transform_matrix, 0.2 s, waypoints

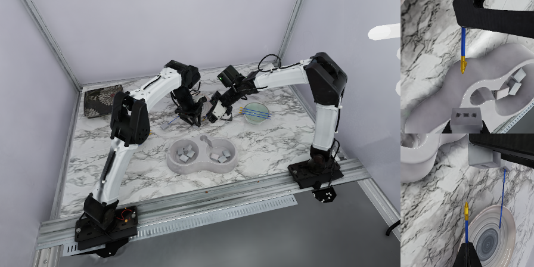R 332 -57 83, 17 63 -76, 57 56 60, 1. L 274 17 101, -30 -27 -92, -60 -69 40, 23. Camera -263 151 768, 58 -16 -80, -27 -96 0
right matrix: -0.803 0.570 0.172 0.332 0.535 0.564 0.629 -0.057 0.262 0.597 -0.758 0.083; gripper: 0.001
left matrix: 0.737 -0.605 -0.302 0.274 -0.674 -0.689 -0.266 0.017 -0.047 0.399 -0.916 0.101; gripper: 0.023

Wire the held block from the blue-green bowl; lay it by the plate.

right matrix: -0.829 0.532 0.172 0.328 0.494 0.555 0.669 -0.041 0.260 0.640 -0.723 0.099; gripper: 0.000
left matrix: 0.734 -0.606 -0.307 0.272 -0.677 -0.689 -0.258 0.017 -0.055 0.397 -0.916 0.101; gripper: 0.010
